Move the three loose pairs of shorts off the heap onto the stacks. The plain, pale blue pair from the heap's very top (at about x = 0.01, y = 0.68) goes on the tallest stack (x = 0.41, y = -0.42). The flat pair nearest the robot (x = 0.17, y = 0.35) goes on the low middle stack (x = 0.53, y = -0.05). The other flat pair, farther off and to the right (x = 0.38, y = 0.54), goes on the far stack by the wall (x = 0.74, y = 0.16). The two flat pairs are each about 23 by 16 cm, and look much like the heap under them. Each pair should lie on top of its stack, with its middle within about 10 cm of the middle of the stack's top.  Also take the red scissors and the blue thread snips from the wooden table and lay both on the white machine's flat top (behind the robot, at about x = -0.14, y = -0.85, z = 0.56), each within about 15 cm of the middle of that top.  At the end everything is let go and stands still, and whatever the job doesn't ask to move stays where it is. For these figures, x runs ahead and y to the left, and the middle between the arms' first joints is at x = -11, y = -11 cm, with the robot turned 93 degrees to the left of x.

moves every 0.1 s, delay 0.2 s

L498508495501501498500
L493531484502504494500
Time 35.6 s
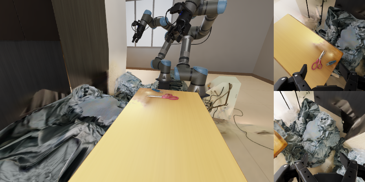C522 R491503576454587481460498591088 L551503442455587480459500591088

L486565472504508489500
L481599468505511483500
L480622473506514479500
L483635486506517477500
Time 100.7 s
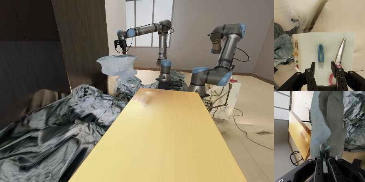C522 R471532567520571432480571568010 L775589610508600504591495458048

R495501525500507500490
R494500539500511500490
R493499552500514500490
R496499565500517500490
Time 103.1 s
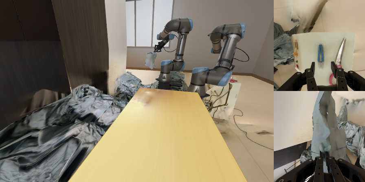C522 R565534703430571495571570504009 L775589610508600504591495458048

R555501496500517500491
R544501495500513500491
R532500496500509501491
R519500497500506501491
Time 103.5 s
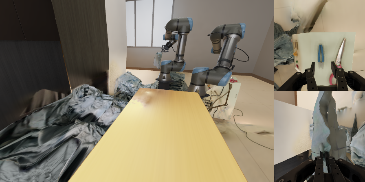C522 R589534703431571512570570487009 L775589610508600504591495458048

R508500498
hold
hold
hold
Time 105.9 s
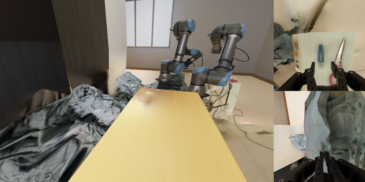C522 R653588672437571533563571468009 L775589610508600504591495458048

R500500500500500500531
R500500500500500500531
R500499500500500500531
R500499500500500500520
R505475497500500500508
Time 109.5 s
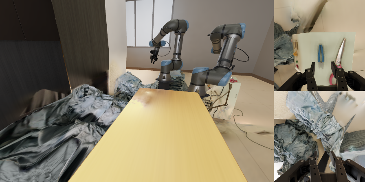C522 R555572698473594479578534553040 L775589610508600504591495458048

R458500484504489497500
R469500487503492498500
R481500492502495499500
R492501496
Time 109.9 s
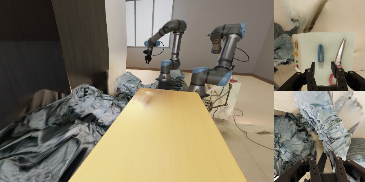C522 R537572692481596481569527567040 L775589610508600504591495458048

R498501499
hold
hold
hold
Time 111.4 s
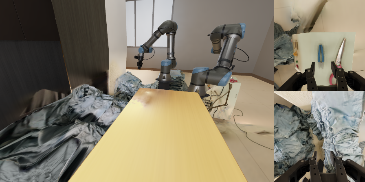C522 R505593679483597485545521587040 L775589610508600504591495458048

R447550431506478505500
R454548424506477506500
R463546419506476506500
R472543415505477506500
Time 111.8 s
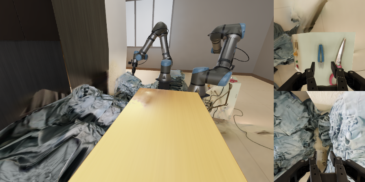C522 R484611657481597488518515597040 L775589610508600504591495458048

R481539415504477506500
R489534416503478507500
R497529419503478507500
R505524423502479507500
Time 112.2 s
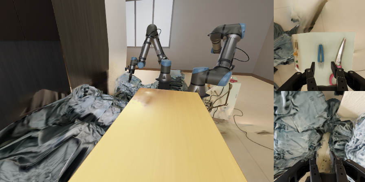C522 R473626626476596488488509599040 L775589610508600504591495458048

R511520429502480506500
R515516436501482506500
R516513444501484505500
R517509452500486505500
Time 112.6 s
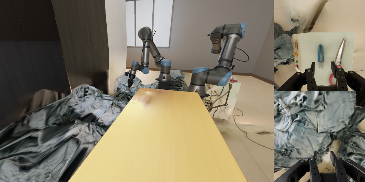C522 R475634599471594484462504592040 L775589610508600504591495458048

R516506461500488504500
R515504469500490503500
R511503478500493502500
R508502487500496502500
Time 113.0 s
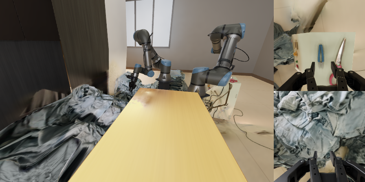C522 R480637583469593479447501585040 L775589610508600504591495458048

R504501495
R502501499
hold
hold
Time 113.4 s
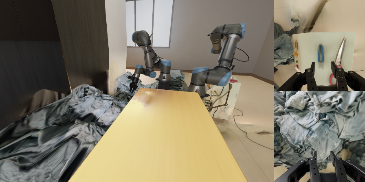C522 R483637577468592477442500581040 L775589610508600504591495458048

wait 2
R496505497
R485516490498500503500
R473533481496500506500
R469548478494500508500
R474554479494499508500
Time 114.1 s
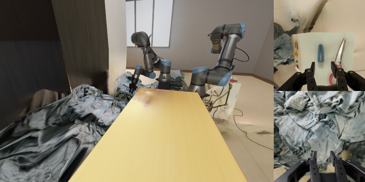C522 R480641575466591476442500581040 L775589610508600504591495458048

R483550485494499508500
R492535491496500506500
R498517496498500502500
R500504499
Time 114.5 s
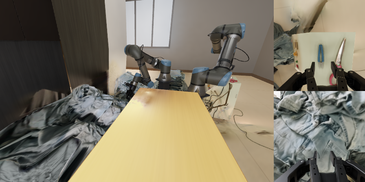C522 R471659568457585469441500581040 L775589610508600504591495458048

hold
hold
hold
hold
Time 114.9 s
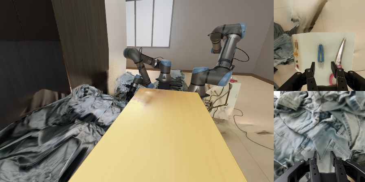C522 R471662568456584468441500581040 L775589610508600504591495458048

hold
hold
R499501499
R499501499
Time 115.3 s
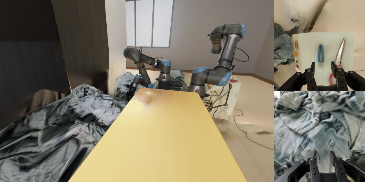C522 R471661567456584468441500581040 L775589610508600504591495458048

R499502499
R499503499
R499503499
R500504499
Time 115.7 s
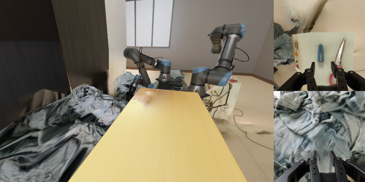C522 R470662567456584468441500581040 L775589610508600504591495458048

R500504500
R500504500
R500503500
R500500500
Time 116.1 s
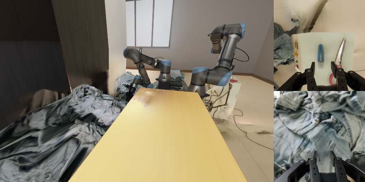C522 R470662567456584468441500581040 L775589610508600504591495458048

hold
hold
hold
hold
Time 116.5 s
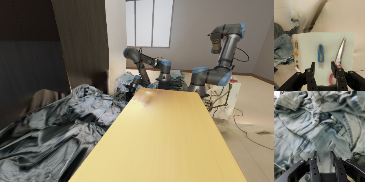C522 R470662567456584468441500581040 L775589610508600504591495458048

R500501500500500500460
R500501500500500500460
R500501500500500500461
R500501501500500500476
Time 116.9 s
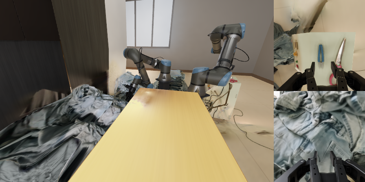C522 R470662566456584468441500581032 L775589610508600504591495458048

R501501501500500500488
R501501500500500500490
R500500500500500500491
R500500500500500500491
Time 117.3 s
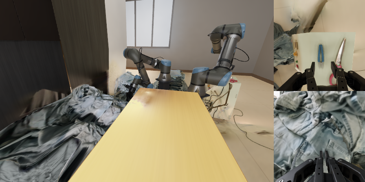C522 R470663567456584468441500581009 L775589610508600504591495458048

hold
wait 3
R500497500
R501495501
R502491501
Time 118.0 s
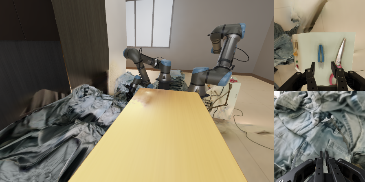C522 R470663567456584468441500581009 L775589610508600504591495458048

R503489502
R503484502
R504482503
R503488502
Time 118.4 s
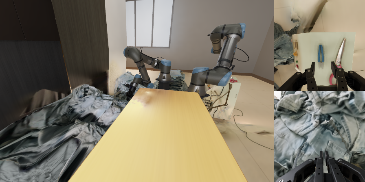C522 R470660567456584468441500581009 L775589610508600504591495458048

R501495501
hold
hold
hold
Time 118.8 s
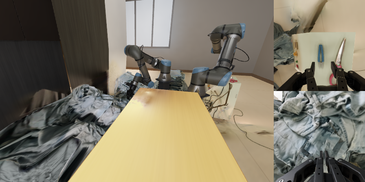C522 R471656568456584468441500581009 L775589610508600504591495458048

hold
R503477504
R505455507
R507437510
R506438510
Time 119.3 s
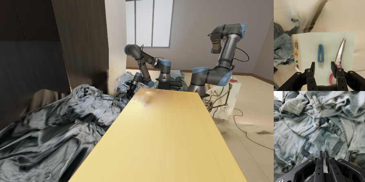C522 R471655568456584468441500581009 L775589610508600504591495458048

R507438513500502500491
R506438514500505500491
R505439515500508500491
R504439515500510500491
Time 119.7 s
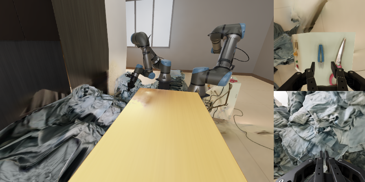C522 R474629573456584469442500582009 L775589610508600504591495458048

R504439516500510500491
R505439517500511501491
R503461511500507501491
R501484505500503500491
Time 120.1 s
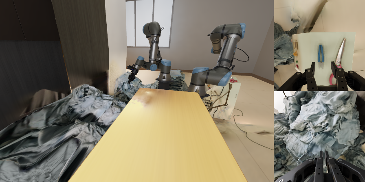C522 R476607578453584474453500588009 L775589610508600504591495458048

hold
hold
hold
hold
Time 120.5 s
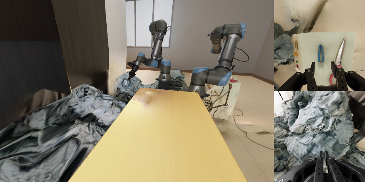C522 R476600580451584476456500590009 L775589610508600504591495458048

R499501503500501500491
R496503513500504499491
R493505529501509497491
R490508546501514494491
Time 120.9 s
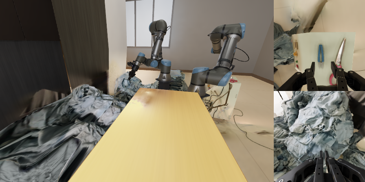C522 R476600581451584476457500590009 L775589610508600504591495458048

R490511561501519492491
R491513574501522491491
R497514585501525490491
R505514595501528489491
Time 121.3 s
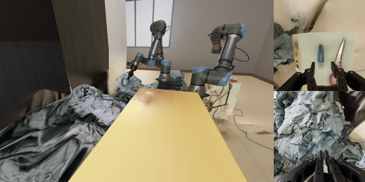C522 R473603598454588486474502597009 L775589610508600504591495458048

R514514602499531488491
R525514606498532488491
R536513607497532488491
R548511603496532488491
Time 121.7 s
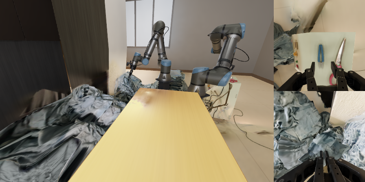C522 R474608628463593500505502600009 L775589610508600504591495458048

R557509598495533488491
R564508590495532488491
R569506580494530489491
R570505569494528491491
